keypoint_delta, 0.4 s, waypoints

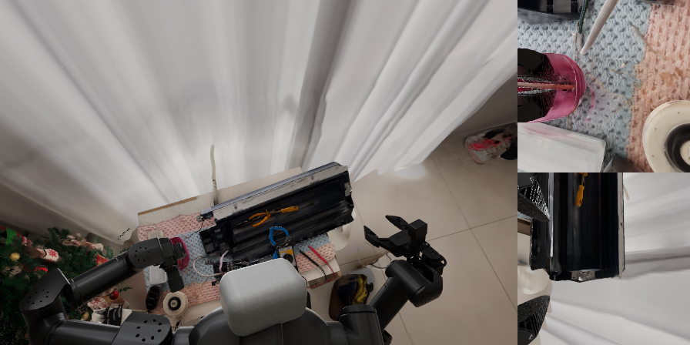R 436 1099 310, -36 58 73, 91 5 41, 92. L -303 1275 207, -3 99 10, -94 1 -35, 8. Camera 1312, 1 91 41, 100 -1 0

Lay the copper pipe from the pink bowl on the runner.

L499512502496500498504500501
